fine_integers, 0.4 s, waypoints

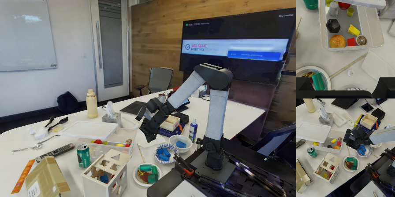R 332 55 161, 56 16 -81, 52 -84 18, 40. Camera -168 566 649, 68 -66 -33, -69 -73 3
33222,5472,16053,28464,8931,9529,4015

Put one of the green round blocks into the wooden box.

31186,11012,9547,28703,13985,7025,4058
